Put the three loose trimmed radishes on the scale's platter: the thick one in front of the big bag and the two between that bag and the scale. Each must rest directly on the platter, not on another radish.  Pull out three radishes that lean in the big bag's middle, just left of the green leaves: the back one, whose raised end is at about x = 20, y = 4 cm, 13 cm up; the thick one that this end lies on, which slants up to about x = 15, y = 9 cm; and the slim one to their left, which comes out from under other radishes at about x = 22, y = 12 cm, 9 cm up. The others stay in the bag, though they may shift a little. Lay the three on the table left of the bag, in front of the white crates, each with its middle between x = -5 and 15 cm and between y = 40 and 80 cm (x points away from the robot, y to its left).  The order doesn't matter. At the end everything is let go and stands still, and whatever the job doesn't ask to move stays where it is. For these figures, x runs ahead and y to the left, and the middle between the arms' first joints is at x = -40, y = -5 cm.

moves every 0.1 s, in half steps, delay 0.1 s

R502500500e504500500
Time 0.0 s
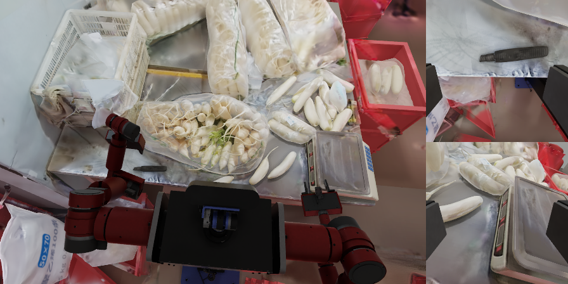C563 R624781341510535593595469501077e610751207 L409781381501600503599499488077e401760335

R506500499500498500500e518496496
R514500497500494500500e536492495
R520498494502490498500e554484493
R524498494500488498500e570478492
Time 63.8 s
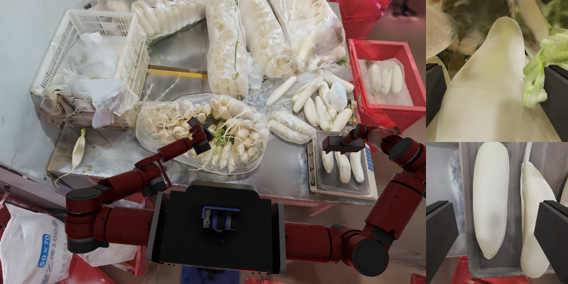C563 R653778379513598515599489489058e640659321 L495809426514586548571525435068e437742345

L500504502
L502504502
L502504502
L500504502
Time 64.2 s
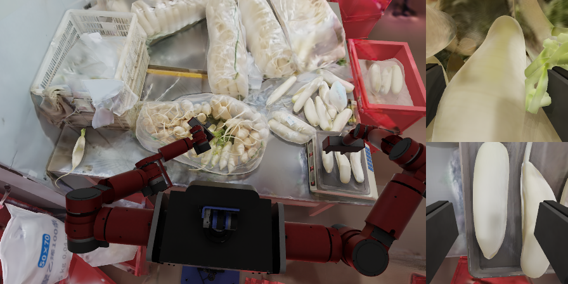C563 R653778379513598515599489489058e640659321 L495810427514586548571525435068e438741345

L500504502
L500504504
L500504504
hold
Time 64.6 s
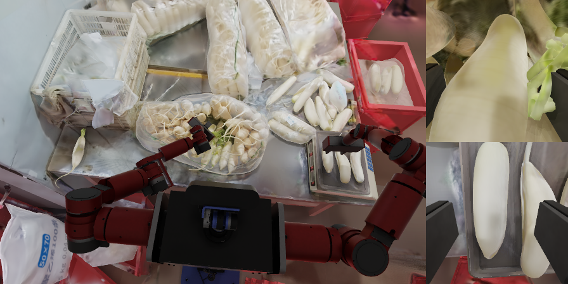C563 R653778379513598515599489489058e640659321 L496811427514586548571525435068e439740345

L502502502
L502502502
hold
hold
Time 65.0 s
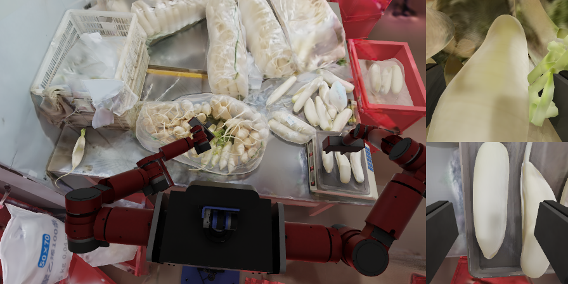C563 R653778379513598515599489489058e640659321 L496811428514586548571525435068e440739345

hold
hold
L500502500500500500460
L500502500500500500460
L500500498500500500460
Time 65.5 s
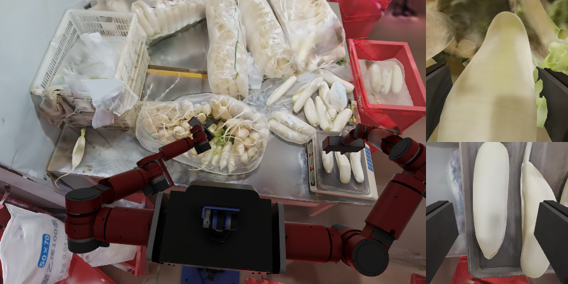C563 R653778379513598515599489489058e640659321 L496811428514586549571525435058e440739345

L500500498500500500460
L500502500500500500460
L497490494
L495480488
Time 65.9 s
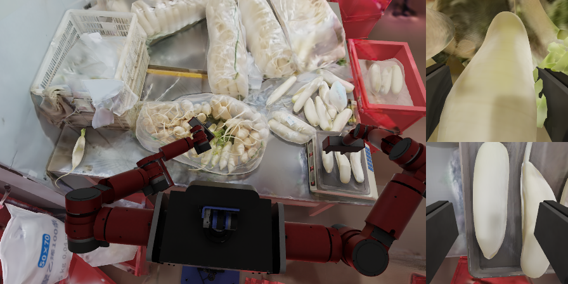C563 R653778379513598515599489489058e640659321 L496811427514586549572525435058e439740345

L492462479
L491446469
L488432459
L486422455
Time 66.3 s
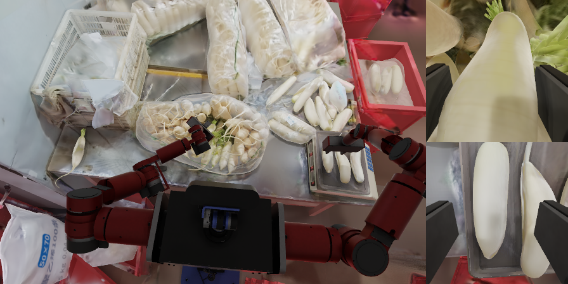C563 R653778379513598515599489489058e640659321 L494801422514587548572525435058e434745344

L485414451
L485410449
L465424465499508486490
L442436483498516474490e437538488
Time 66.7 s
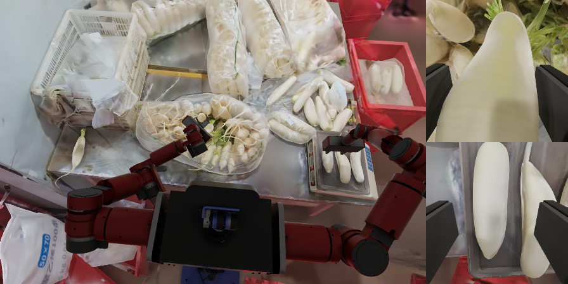C563 R653778379513598515599489489058e640659321 L490783412516586548571523434058e429750342

L425444489495514472490e430536486
L426446487495512470490
L425442489495514472490
L425442489495514472490
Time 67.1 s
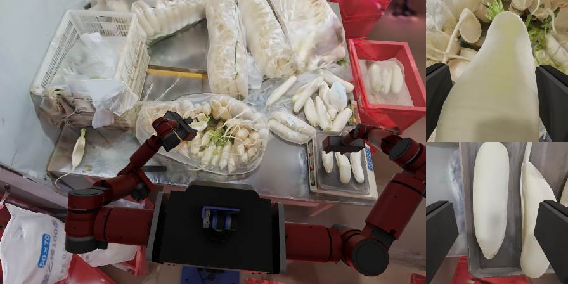C563 R653778379513598515599489489058e640659321 L478772409537583542567508426058e416756341

L425440491497514470490
L425440489497514472490
L425440489497512472490
L425438491497512472490
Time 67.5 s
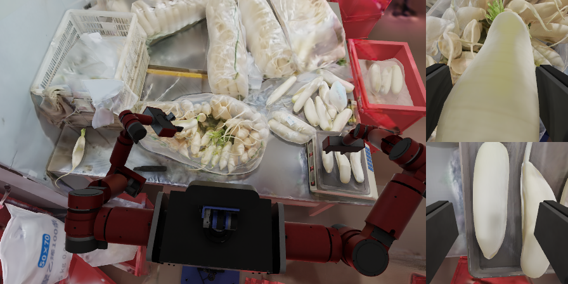C563 R653778379513598515599489489058e640659321 L462758405561572532556489418058e402756340

L425440489495514472490
L425440489495514472490
L453464496499506484490
L484490503
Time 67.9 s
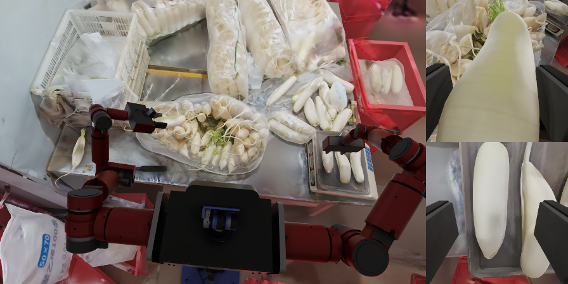C563 R653778379513598515599489489058e640659321 L449747402577560523544476413058e392753340

hold
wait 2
L496504498502500498490e497506494
L487518495503498492490e496524474
L475538492504496482490e493544450
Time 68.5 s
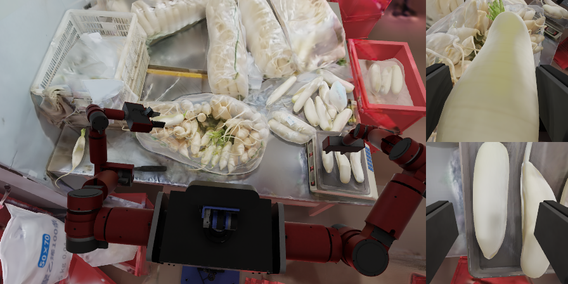C563 R653778379513598515599489489058e640659321 L446746403579557524543476413058e391755338

L459554488506492475490e489558425
L438566482508484475490e485566403
L418574477512478477490e485564385
L397580469514472483490e486556373
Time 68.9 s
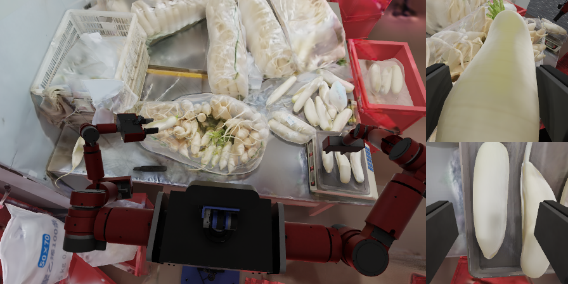C563 R653778379513598515599489489058e640659321 L436757400585540534546475415058e389766322

L382578461517466490490e486544365
L375572453516464499490e488530367
L377564449514466505490e489516379
L391550450511470509490e490506396
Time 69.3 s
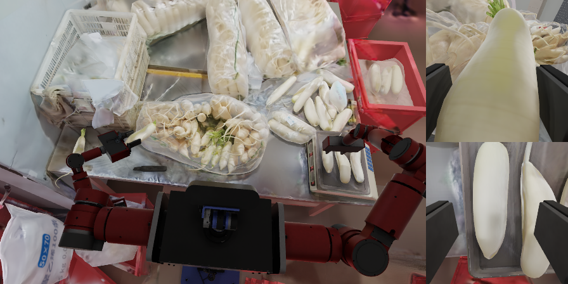C563 R653778379513598515599489489058e640659321 L414769394577529556562482424058e386774298

L416534456507478509490e493500420
L449520471505488508490e496498452
L481508488500494504490e498498480
L498502496
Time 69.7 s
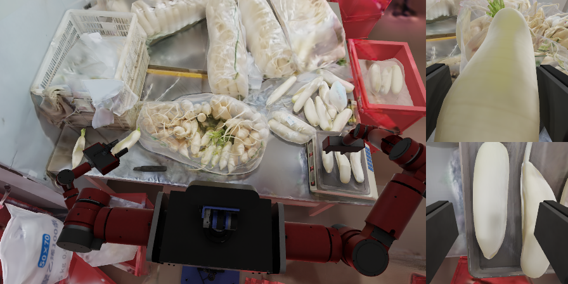C563 R653778379513598515599489489058e640659321 L396777386565528571575491435058e385774282

hold
hold
hold
L485510507498496500490e498500502
L446536529494480501490e498500504
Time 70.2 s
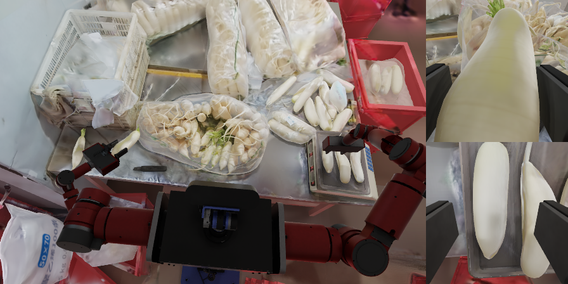C563 R653778379513598515599489489058e640659321 L395777386564529571576491435058e385774281

L400568549488462505490e499500508
L364596553483450508490e499500510
L345610542481444512490e497500512
L345610522481448516490e497500512
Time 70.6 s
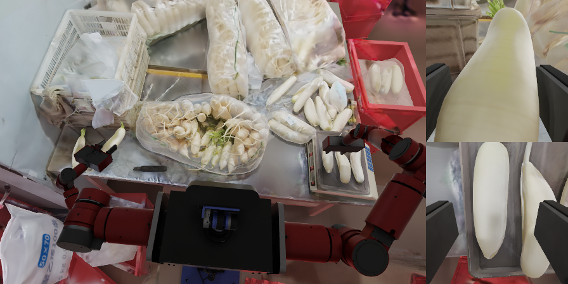C563 R653778379513598515599489489058e640659321 L376791395543537582590490458058e385774283

L362598507484456518490e497500514
L391574498487466515490e497500512
L437544494493482509490e499500508
L478516496496494504490e498500504
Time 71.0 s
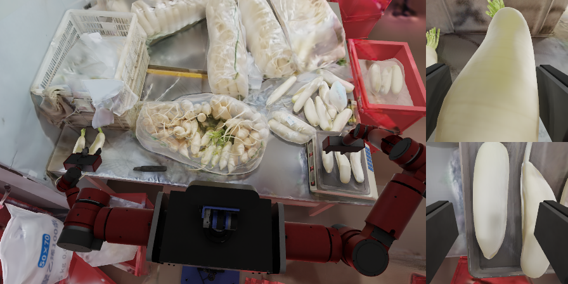C563 R653778379513598515599489489058e640659321 L345812397507551586600499493058e384774285

L496500500
hold
hold
hold
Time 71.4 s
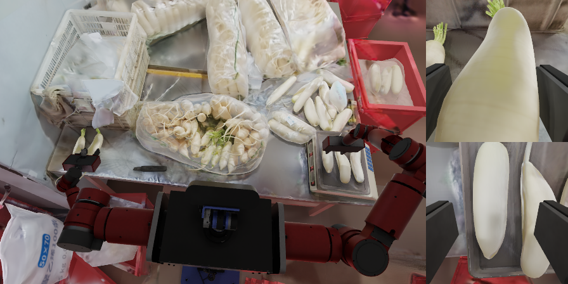C563 R653778379513598515599489489058e640659321 L343813397505552585600500494058e384774285

L500506500
L500512500
L500512500
L500510500
L500510500
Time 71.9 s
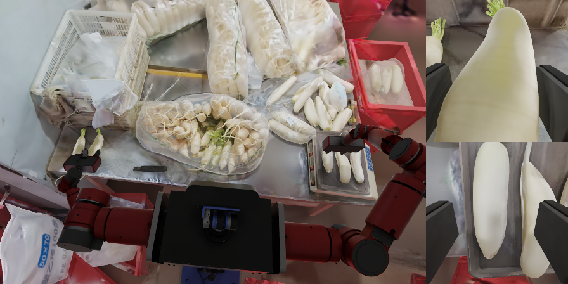C563 R653778379513598515599489489058e640659321 L343815397505552585600500494058e384774285

L500510500
L500508500
L498506500
L498506502
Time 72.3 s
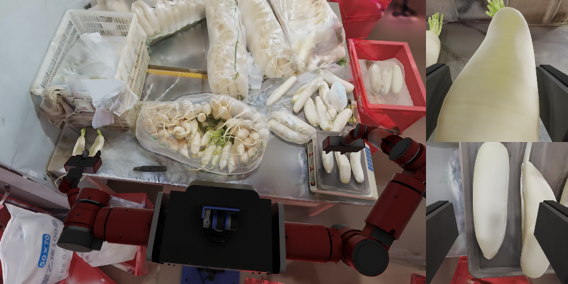C563 R653778379513598515599489489058e640659321 L343818396505552585600500494058e384774285

L500504502
L500504500
L500504500
L500504500
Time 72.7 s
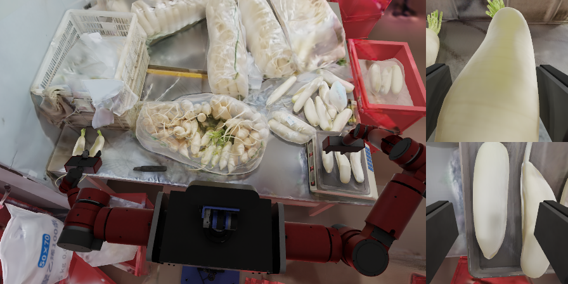C563 R653778379513598515599489489058e640659321 L343819397505552585600500494058e384774286

L500504500
L500504500
L500504500
L500506502502500498490
